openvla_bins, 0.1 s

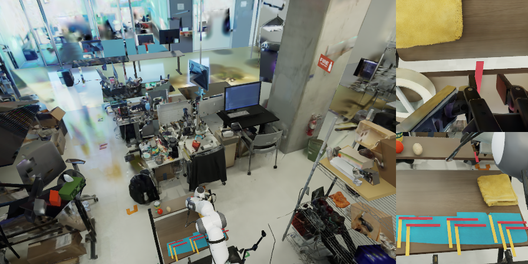R -17 717 2193, -12 61 78, -94 19 -29, 31. Camera 2040, 0 -82 -57

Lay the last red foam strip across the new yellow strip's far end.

123 124 136 130 128 128 90
